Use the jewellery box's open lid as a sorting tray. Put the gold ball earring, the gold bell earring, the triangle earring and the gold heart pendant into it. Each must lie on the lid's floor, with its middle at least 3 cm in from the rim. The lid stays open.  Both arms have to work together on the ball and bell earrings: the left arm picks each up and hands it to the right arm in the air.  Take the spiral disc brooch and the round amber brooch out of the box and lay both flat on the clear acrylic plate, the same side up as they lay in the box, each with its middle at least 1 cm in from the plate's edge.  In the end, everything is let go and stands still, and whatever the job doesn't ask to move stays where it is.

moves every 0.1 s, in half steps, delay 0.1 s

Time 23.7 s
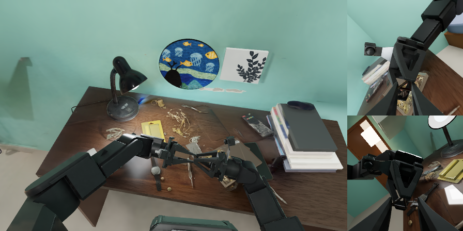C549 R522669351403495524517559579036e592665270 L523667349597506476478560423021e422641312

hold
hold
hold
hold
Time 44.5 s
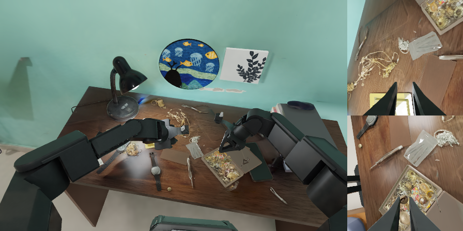C549 R553682369454588488538532587013e603617310 L507682381548579538511538408021e421626321

R560518526510500467500 L476508552483470513500
R556516526510500469500 L474504556483468513500
R550518527510498469500 L478510554483468511500
R546522527510496469500 L477516550483468513500
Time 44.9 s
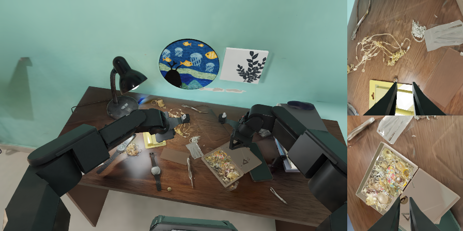C549 R563685373474596494541517590013e603613312 L503684389534587536525529408021e428624324

R532530522508496471500 L477524544483470513500
R525530514506498475500 L480524535485474509500
R519528507505498482500 L482520527488478507500
R514524503503500488500 L485522517490486507500
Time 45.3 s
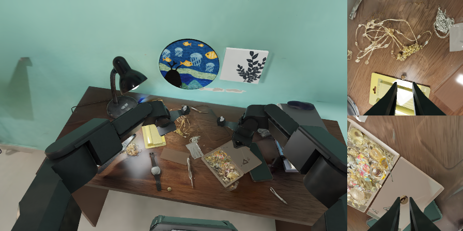C549 R568690378492600499540503592013e599612315 L500688396520593532538523410021e437623328

R508524499499502492500 L493520509492494503500
R504524496498504494500 L496520504492496503500
R506522496 L496514502494496500500
R508524493 L496512502496498500500
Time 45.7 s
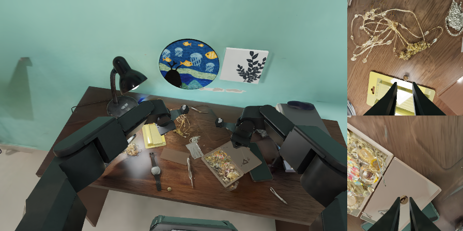C549 R568692379497600502540500591013e598612316 L499691398516595528541519411021e441622329

R511530491498504496500 L496514502494498502500
R509530489498504494500 L496516502494498502500
R505530488 L500512502
R505528488 L496510502496498500500
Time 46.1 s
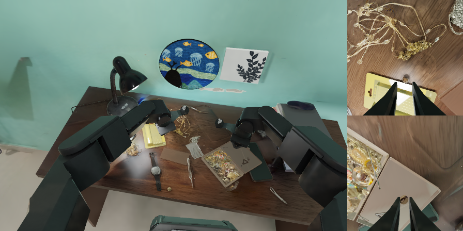C549 R569694379499600502542498591013e597613316 L499693398515595526541518411021e444622330

R505522490 L494508502
R509520487 L498504502
R509520487
R507520487
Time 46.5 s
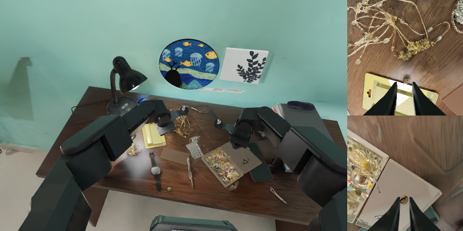C549 R569694380499600503542498591013e596613316 L499694398514596525541517411021e445621330

R509520487
R507514491
R504506496
hold
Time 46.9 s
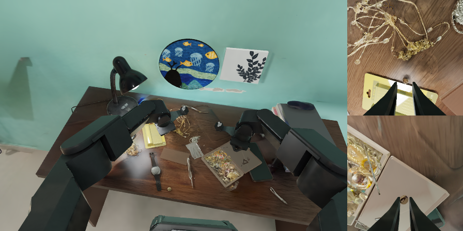C549 R570697378500600501542499591013e596614316 L499694398515596525542517411021e445621330

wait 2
L500508500498502502500
R500502500 L500514500496502502500
L498516502494502504500
L496512504
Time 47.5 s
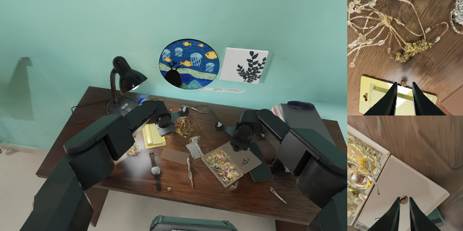C549 R570697378500600501542499591013e596614316 L500696398515597521539514409021e448621330

R500502500500500500514 L492512507496498504500
R500502500500500500511 L492514503
R500502500500500500507 L492512503498500502500
L494510500
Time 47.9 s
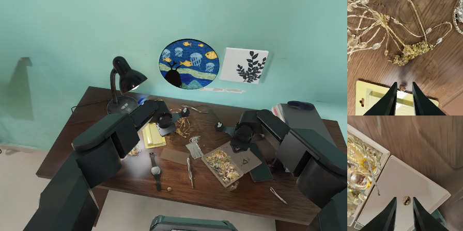C549 R570697378500600501542499591023e596615316 L500699398515597519539512409021e453620331

L492508505498500504500
L494504502
L496500502
L496500502
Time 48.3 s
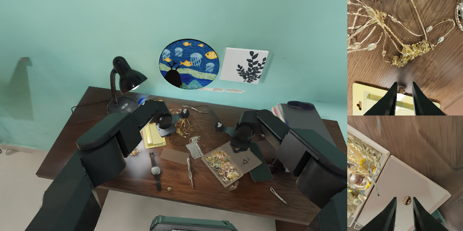C549 R570697378500600501542499591023e596615316 L500700398514597518539512409021e455619331

L494500500
L494500502
L496500500
L496500502
hold
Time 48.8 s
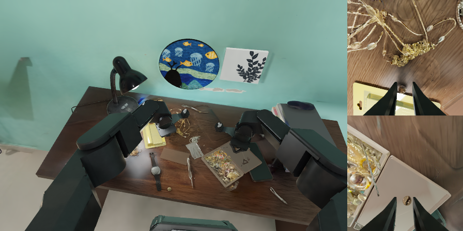C549 R570697378500600501542499591023e596615316 L499700398513597518539512409021e455619331

L494500500500500500495
L492502499500500500495
L496502498500500500492
L498502498500500500493
L507500485494498500494
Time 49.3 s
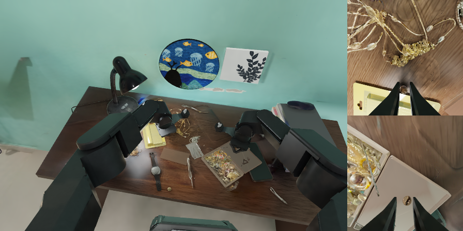C549 R570697378500600501542499591023e596615316 L499700398513597518539512409010e455619331

L516498475488496501500
L521500480492498497500
L521502482494498496500
L519504479492496497500
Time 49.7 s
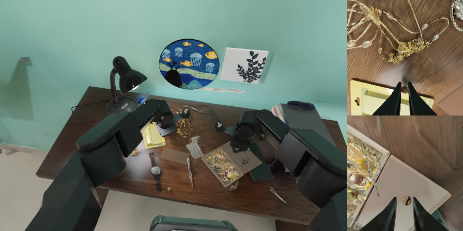C549 R570697378500600501542499591023e596615316 L499699396510598514541509409010e455619331

L524506476492498497500
L522512474490500497500
L524512476492500497500
L526510476492498497500
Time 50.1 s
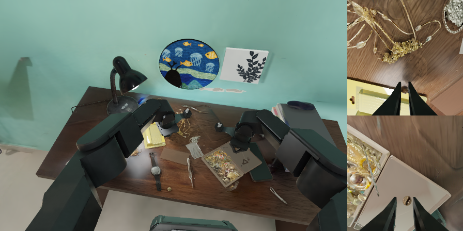C549 R570697378500600501542499591023e596615316 L501698394510599511542505410010e455620331

L520514477492498499500
L518516477492498499500
L521514480494500496500
L517512485
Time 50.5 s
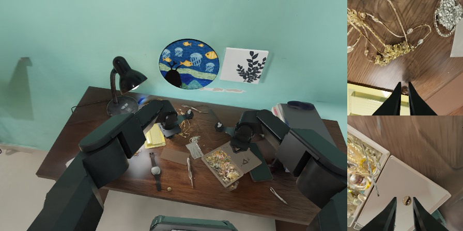C549 R570697378500600501542499591023e596615316 L504698392509599507543502410010e456620331

L507512487
L505512490
L505512490
L505512490
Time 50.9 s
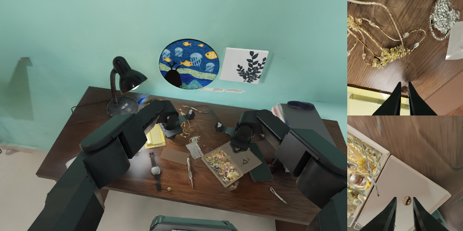C549 R570697378500600501542499591023e596615316 L504698392510599507543502410010e457620331

L507510489
L506506494
L504502498
hold
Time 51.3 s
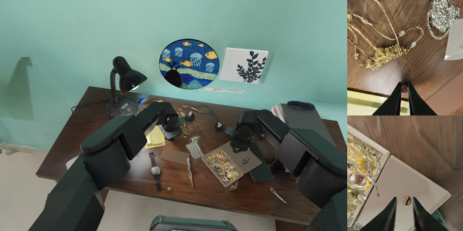C549 R570697378500600501542499591023e596615316 L504700391510599506543501410010e457621331

hold
hold
hold
L500500500500500500512
L500500500500500500512
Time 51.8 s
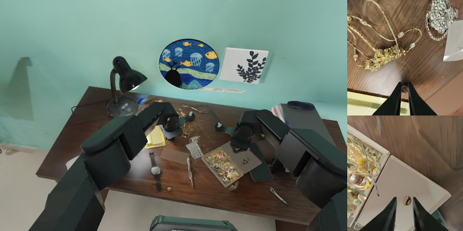C549 R570697378500600501542499591023e596615316 L505700390511599506543500410013e457621331

L500498500500500500509
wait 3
L494500498
L488500497
L485502493
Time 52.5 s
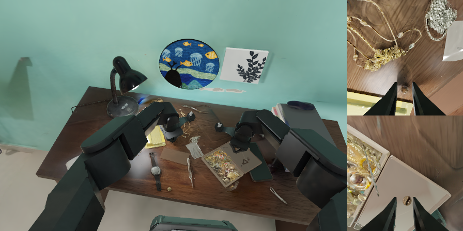C549 R570697378500600501542499591023e596615316 L505699390511599505543500410021e457621331

L480502495
L474504498
L484502499
L492500499
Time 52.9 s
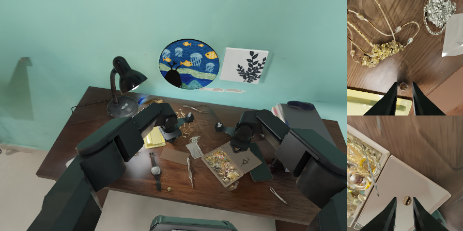C549 R570697378500600501542499591023e596615316 L503700389511599505543500410021e454623330

L494500498
L492500501
L490502501
L490502501
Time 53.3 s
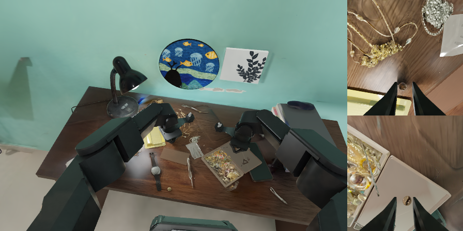C549 R570697378500600501542499591023e596615316 L504699389511599505543500410021e453623330

L492502499
L496502498
hold
hold
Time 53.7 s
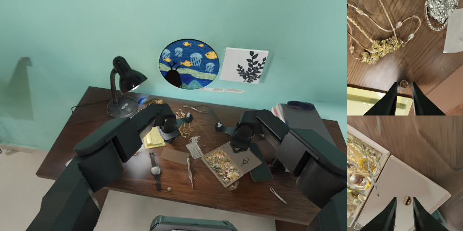C549 R570697378500600501542499591023e596615316 L502700389511599505543500410021e452623330

hold
L502500500500500500495
L500498502500500500495
L500500502500500500492
L500500502500500500493
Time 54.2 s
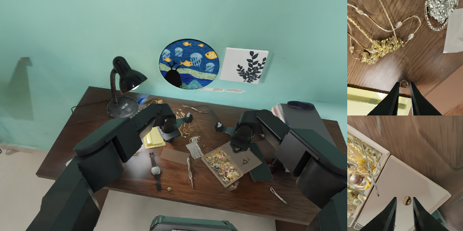C549 R570697378500600501542499591023e596615316 L502700389511599505543500410015e452623330

L502498500500500500494
hold
hold
hold
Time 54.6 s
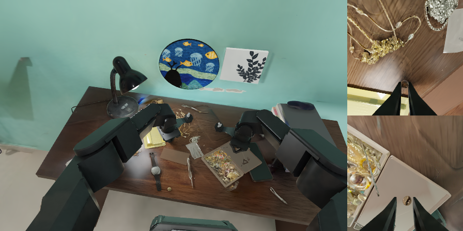C549 R570697378500600501542499591023e596614316 L503700389511599505543500410009e452623330

R500474502 L500490500
R502448502 L500480500
R488434501501502512500 L502462502510510493500
R492432499500506522500 L498450504517518487500
R493450486496508528500 L498448498523524482500
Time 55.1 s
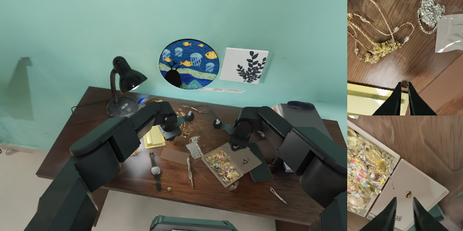C549 R566691376496600498542504591023e598613315 L504695389514599508540501408009e448623329

R486464477494510530500 L503456486523528482500
R478476469494508532500 L516466471523530482500
R477488462492508533500 L522470466525530482500
R477494458490508533500 L523476458523530482500
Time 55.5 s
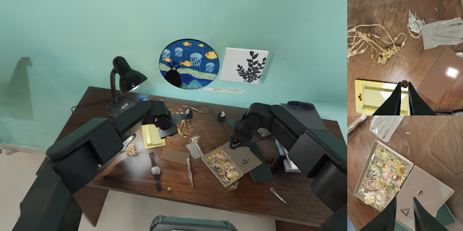C549 R560684371471596493545520587023e605614310 L506686387531593521522515404009e434624327

R477490462492510533500 L519480455521528482500
R477488462492510533500 L519488455521528482500
R477490460492508533500 L519490453523528482500
R477490462492508533500 L521494452521528482500
